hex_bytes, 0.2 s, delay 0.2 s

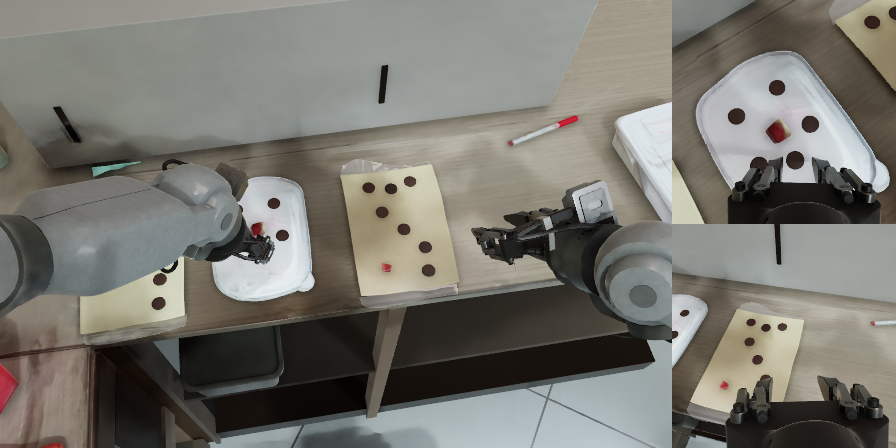R 219 761 418, -26 77 58, 92 0 40, 53. L -125 896 446, 15 94 30, 90 -1 -43, 35. Camera 916, 0 88 48, 100 0 0

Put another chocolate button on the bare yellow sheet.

8008008008008008006747FE80180D7FA8037F89BD
